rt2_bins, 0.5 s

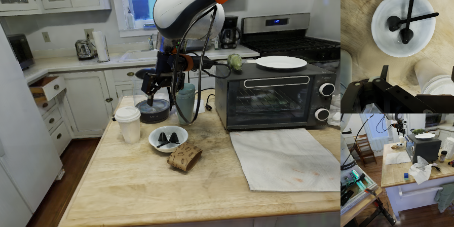R 795 131 155, 16 19 -97, -2 98 19, 88. Camera 298 471 424, 71 -53 -46, -63 -78 -7

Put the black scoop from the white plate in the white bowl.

0 128 128 128 129 128 128 1
